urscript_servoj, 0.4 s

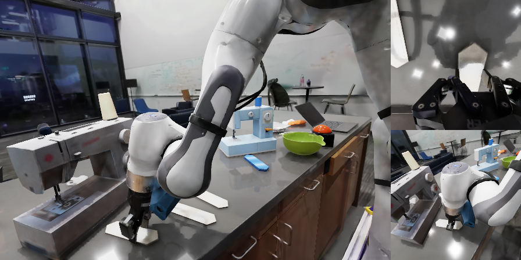R joints 22 19 10 -132 -19 166 23, 488 335 12, 23 12 -97, -44 90 1, 49. Camera 31 491 414, 74 -63 -25, -66 -75 -7
servoj([0.3910, 0.3388, 0.1822, -2.3010, -0.3349, 2.8937, 0.4027])
rq_move(113)

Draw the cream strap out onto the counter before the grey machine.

servoj([0.3918, 0.3349, 0.1821, -2.3042, -0.3390, 2.8882, 0.4000])
rq_move(47)
